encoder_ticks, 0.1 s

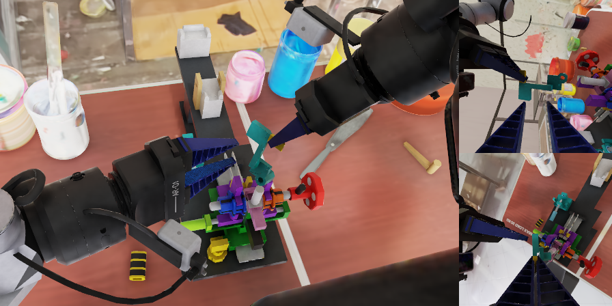R joints -79 -60 39 -128 -94 77 -28, 309 -5 403, 19 53 -82, 45 -80 -41, 6. L joints -9 68 -24 -122 155 34 -89, 315 49 377, 21 -98 -5, -17 1 -99, 33. Camera 38 198 856, 49 -26 -83, -28 -95 14
1154,1361,2495,597,976,2924,1726,6,1945,2824,1780,658,3812,2431,1039,33

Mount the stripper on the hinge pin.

1146,1425,2534,701,998,2929,1534,0,1925,2798,1746,755,3755,2476,1098,34
